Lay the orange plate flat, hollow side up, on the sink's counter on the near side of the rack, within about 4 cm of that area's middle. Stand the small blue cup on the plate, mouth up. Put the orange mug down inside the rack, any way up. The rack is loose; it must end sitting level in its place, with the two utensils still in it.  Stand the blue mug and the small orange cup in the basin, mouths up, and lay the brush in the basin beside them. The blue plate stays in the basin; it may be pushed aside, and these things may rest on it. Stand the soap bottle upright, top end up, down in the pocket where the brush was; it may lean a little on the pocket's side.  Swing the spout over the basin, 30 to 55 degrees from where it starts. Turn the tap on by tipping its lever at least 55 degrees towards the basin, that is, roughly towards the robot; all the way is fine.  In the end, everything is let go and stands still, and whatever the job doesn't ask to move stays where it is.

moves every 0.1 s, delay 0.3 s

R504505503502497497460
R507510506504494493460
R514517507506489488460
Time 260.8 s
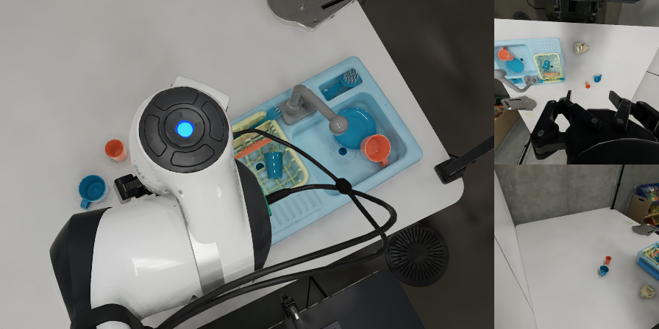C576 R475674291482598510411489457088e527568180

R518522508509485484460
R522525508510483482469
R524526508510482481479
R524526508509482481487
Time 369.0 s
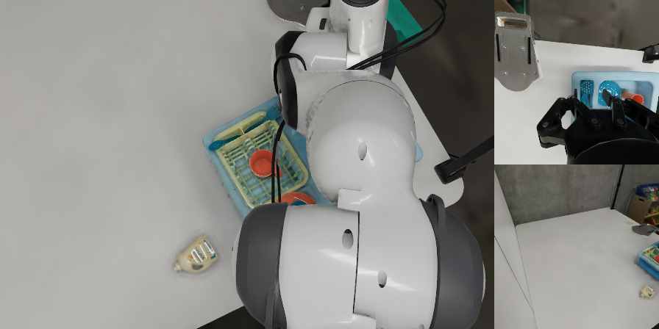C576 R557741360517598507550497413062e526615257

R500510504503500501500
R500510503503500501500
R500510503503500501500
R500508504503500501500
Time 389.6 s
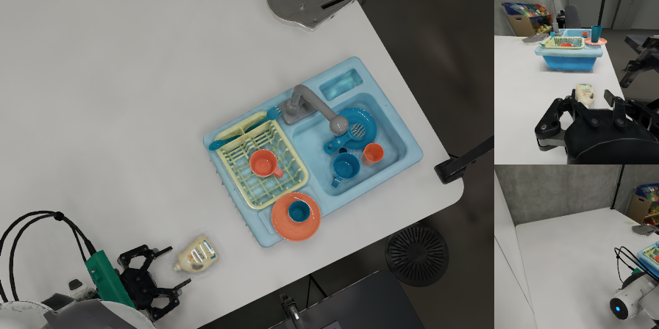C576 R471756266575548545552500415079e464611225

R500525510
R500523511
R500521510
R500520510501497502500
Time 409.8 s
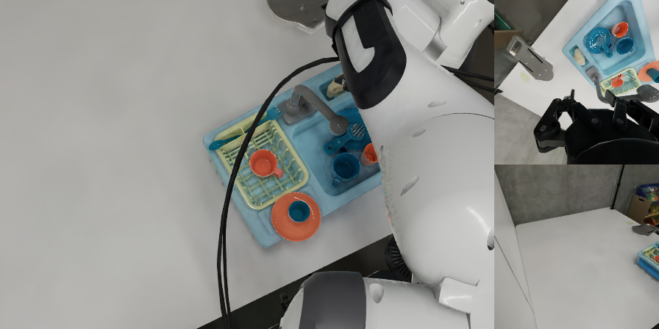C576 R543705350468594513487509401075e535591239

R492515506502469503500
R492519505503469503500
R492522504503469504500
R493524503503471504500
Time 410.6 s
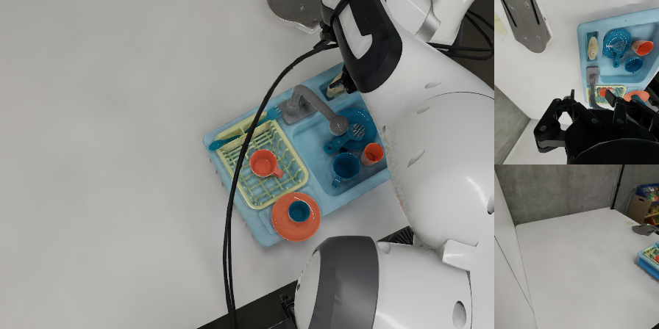C576 R537715351461592500540517410075e539600246

R499507499500489502500
R499506497500491502500
R499506496500491502500
R499506495499492502500
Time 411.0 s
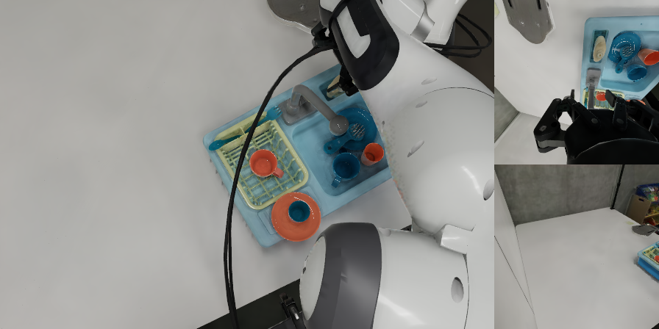C576 R536719351460591497550519416075e540604249

R499506495499492502500e511507502
R500504496499493501500e511506501
R501502497499495501500
R502500499499497501500
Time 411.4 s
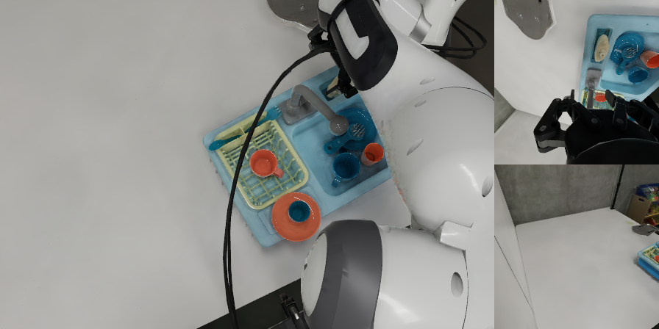C576 R535722350459591496554520418075e541605249

R502500500
hold
hold
hold
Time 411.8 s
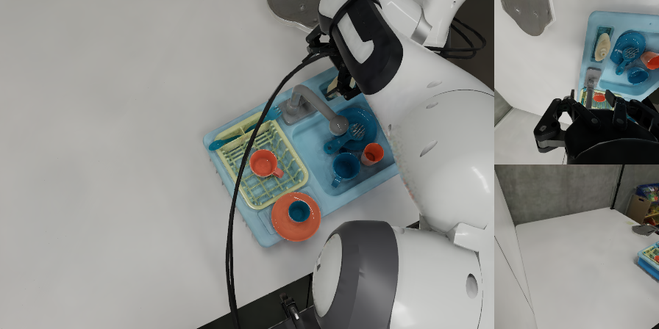C576 R535722350458591495555521419075e543606249

hold
hold
hold
hold
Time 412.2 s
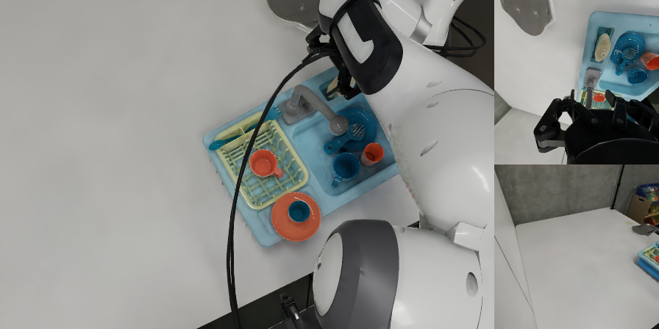C576 R535722350459591494556520420075e543606249

hold
R500500499501499500460
R500500499501499500460
R500500499500500500460
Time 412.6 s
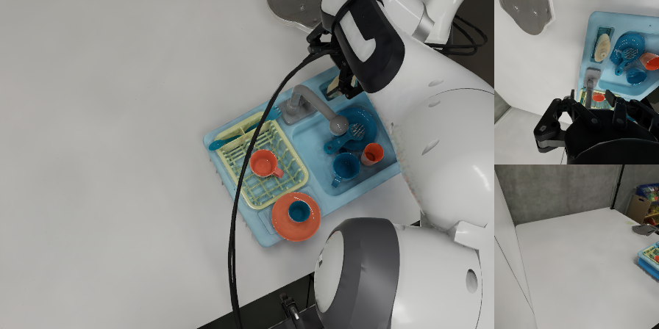C576 R535722350458591493557520420075e544607250

R500500499500500500460
R500500499500500500460
R499500499500500500460
R499500499500500500465
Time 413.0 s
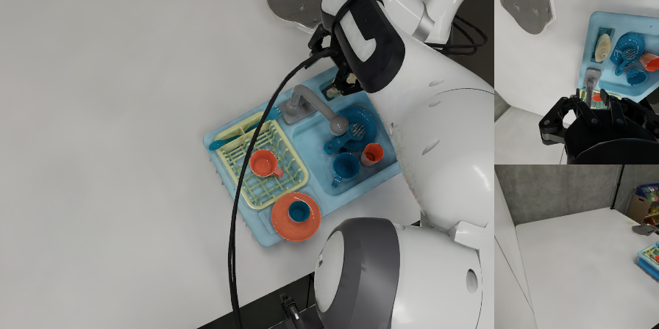C576 R535722350458591493557520421044e544607250

R500500499500500500475
R500500499500500500484
R500500499500500500493
hold
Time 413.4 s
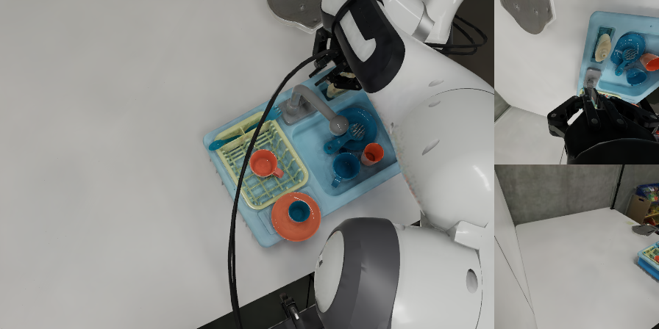C576 R535722350458591493557520421007e544607250

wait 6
R498505498
R497509498
R496513498
R495516499
R495518501
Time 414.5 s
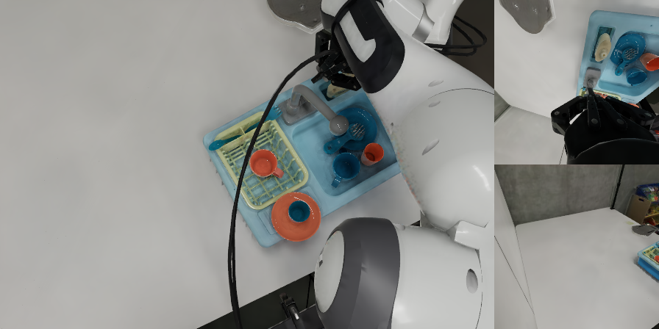C576 R535723349458590492558520421000e544607250

R495519502e506508503
R495518503e507508502
R496517503
R498515502
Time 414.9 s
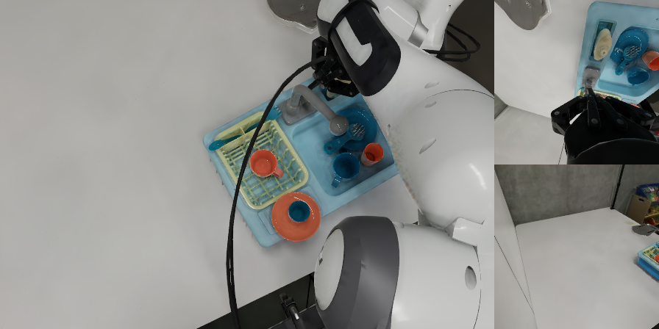C576 R533727347458590491558519421000e544608250

R499513502
R499512502
R499512501
R500512501e508504499
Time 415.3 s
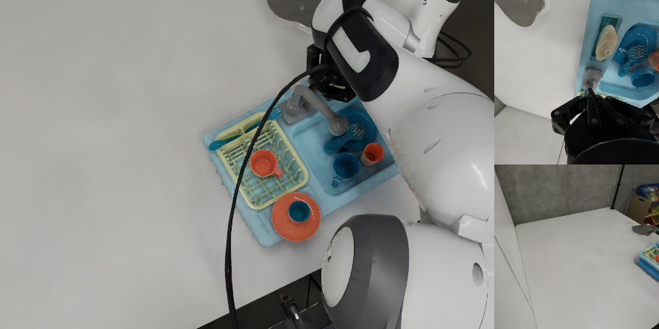C576 R532731346457590491558520421000e545610251

R501512500e510504499
R502511499
R502513497500503499500
R502514495500503498500
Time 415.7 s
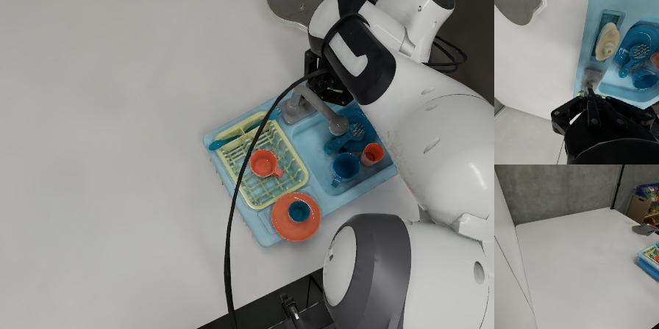C576 R531733346457590491559521422000e546610251

R502514495500503498500
R501514494
R501513493e509501497
R500511493e510501497
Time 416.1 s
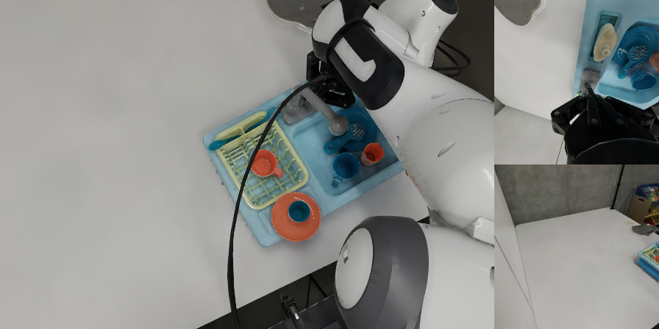C576 R533734345457590492559521422000e549610250

R500510493
R501510493
R502510493500503499500
R502509494500503498500
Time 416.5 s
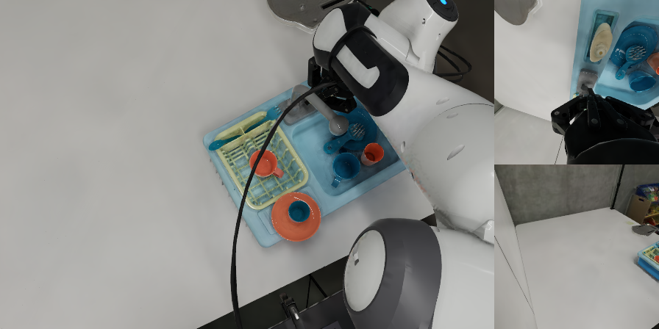C576 R533736343457590492559521422000e550610249

R502509494
R502506496e506500497
R502503499e506500497
R505496502
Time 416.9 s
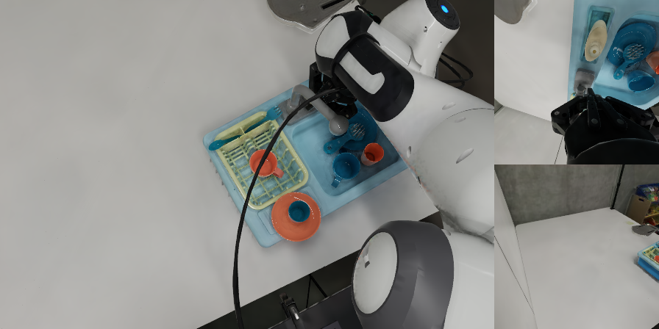C576 R534738340457590492559521422000e552610248

R507490503500503499500
R509486504500503499500
R510481504500503498500
R511478503499503498500
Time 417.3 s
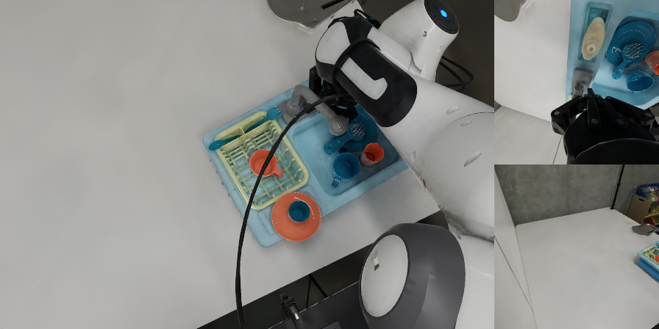C576 R534738340457590492559521422000e553610247

R511476502499502498500
R508481501498502499500
R505487500498502499500e504496495
R503492500498502499500
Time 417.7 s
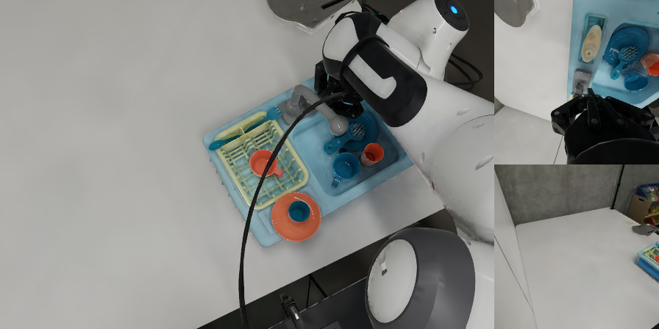C576 R537733341457590494559522422000e554608246

R502495500498502499500
R502497500498503499500
R501498500498503499500
R501499500498502499500
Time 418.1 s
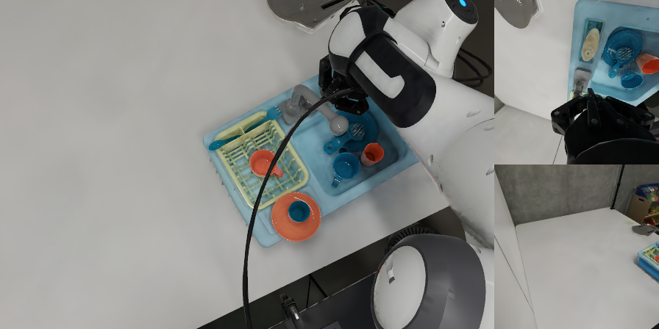C576 R538730341457590494559523423000e555607245

hold
R501498501
R501498501
hold
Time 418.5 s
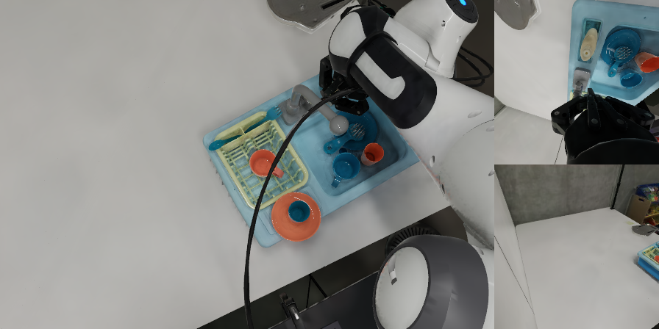C576 R538730340458590493558521421000e555607245

hold
hold
hold
R504485499500500499540
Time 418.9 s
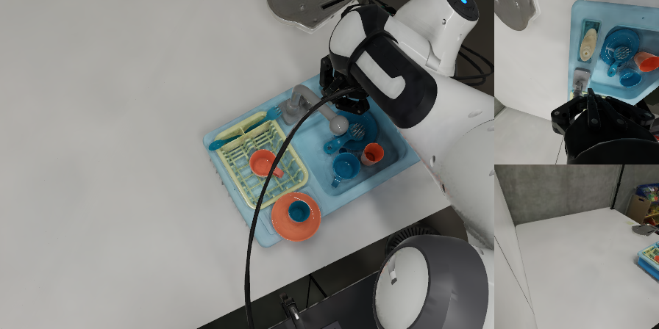C576 R538730341458590493558520421000e555607245

R507470499500500498540
R505448502501500494540
R502432505501500491540
R496422502501501487540
R491419498501501485540
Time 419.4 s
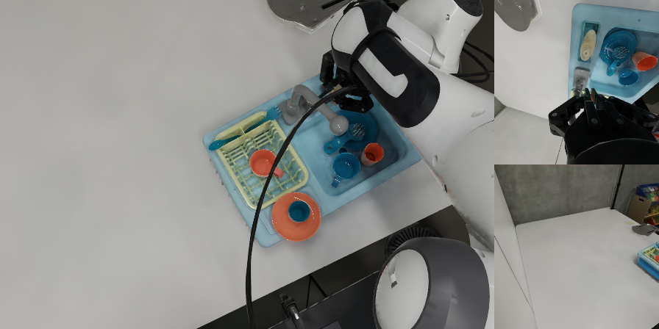C576 R540724341459591493558520421021e553603243

R488427484501501483540
R487436470501501482540
R489459455501502483533
R491478446501502485524
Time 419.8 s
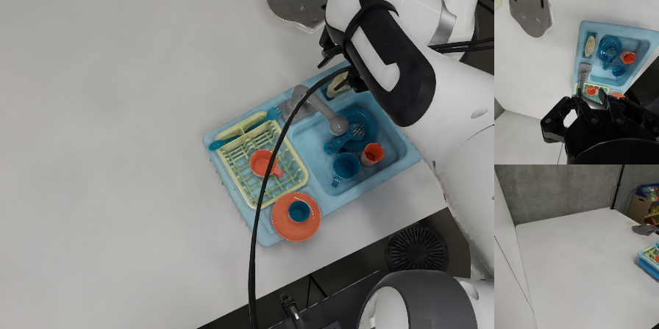C576 R538700344471596494559513421055e547592236

R495492447502502487516
R498509450503503489507
R500521454505503490500
R501529455505503491500
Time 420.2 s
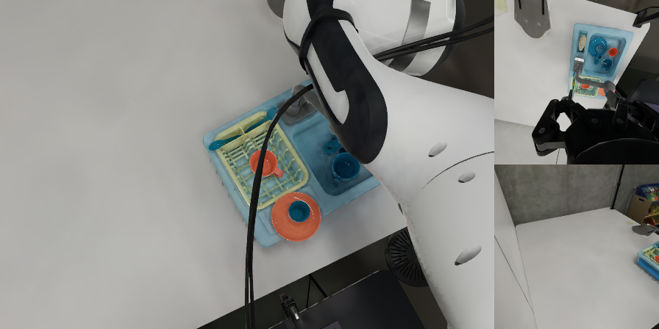C576 R534688333486599493560503420089e538581226

R503536461505502492500
R505540467506502492500
R505533477506502494500
R506531487505501496500
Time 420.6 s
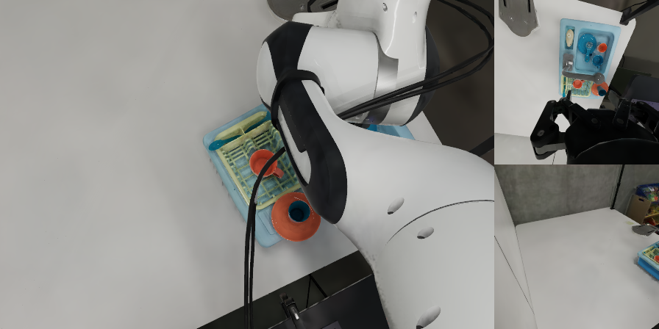C576 R533695320494600494559499419088e533576218

R508529496505501498500
R510520501504501499500
R510514504504501500500
R511509508503500500500
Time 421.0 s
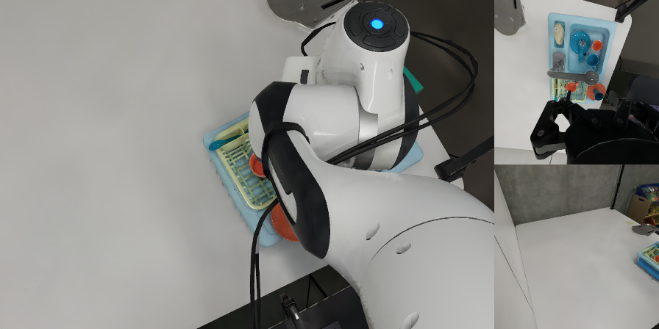C576 R535705314499600496558497418088e533575217

R513507510504499500500
R515506513503498500500
R518505516503496501500
R519505520503495501500
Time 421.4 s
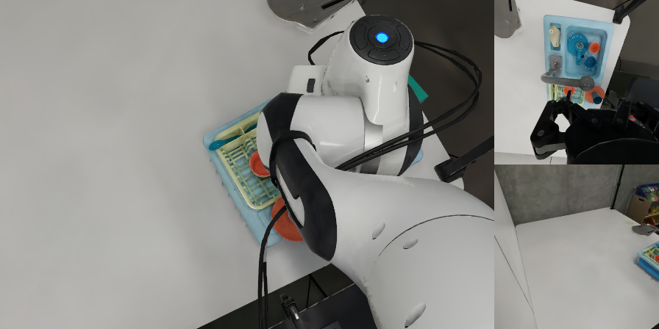C576 R538707313500600497557497418088e534576217

R520505522503494501500
R519506522503493501500
R517506521502494501500
R514506519502494501500
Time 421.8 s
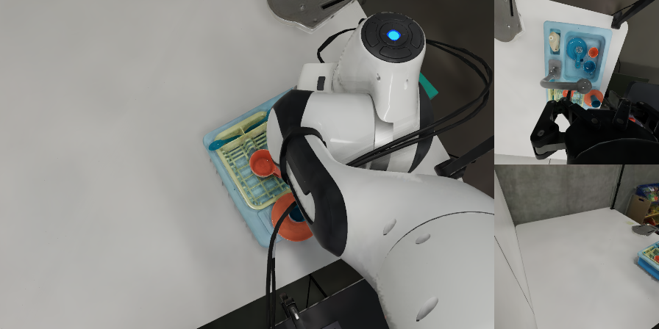C576 R543707316501600498558498419088e535577218

R510505516501495501500
R509505515501495502500
R509505514501496502500
R509504515501496501500
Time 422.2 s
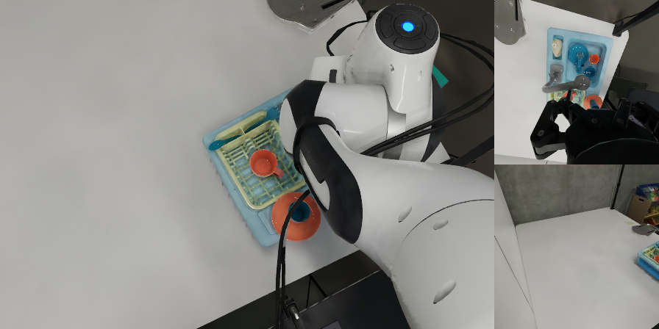C576 R546707319501600499561498421088e537578220

R510504515501495501500
R508504513501496501500
R507504511500496501500
R505505509500497501500
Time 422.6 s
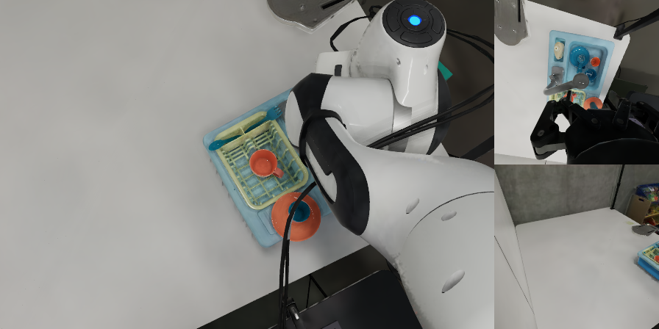C576 R548707321501600499563499422088e538579222

R504505508500497501500
R504505507501497501500
R504504506501497501500
R503504506
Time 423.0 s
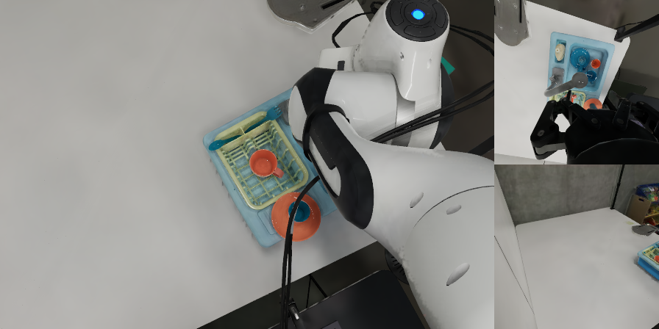C576 R549707322501600499564499423088e539580223

R501503505
R500502504
R499501503
R498500502
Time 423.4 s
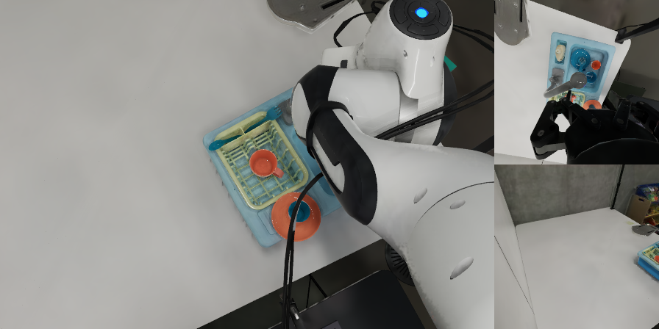C576 R550708323500600499565499424088e539580224

R498499501
R498499501
R498499501
R498499500
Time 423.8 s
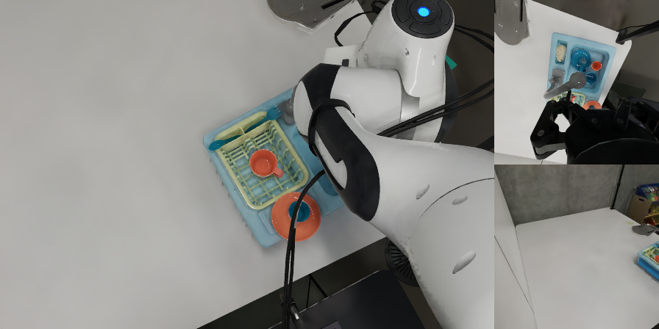C576 R550709324500600499566499425088e540581224

hold
hold
R499500498
R499500498
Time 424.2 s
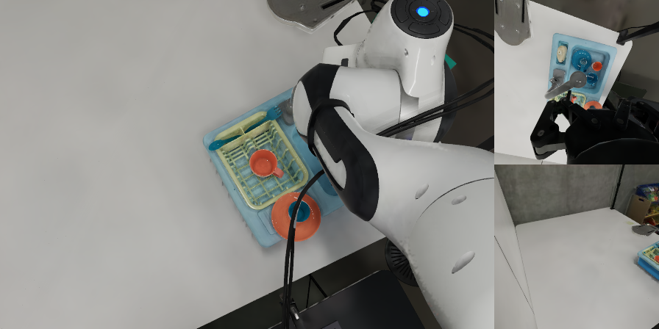C576 R550709325500600500566500425088e540581224

R499500498
R499500498
R500500498
R500500498
R500500498
R500500498
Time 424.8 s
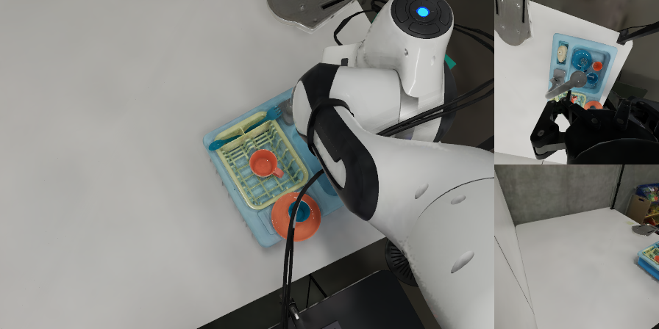C576 R550709324500600500566500425088e539580224

R500499498
R497493488
R494487478
R493472472
R493459470
R494445474
R495436475
R497451480
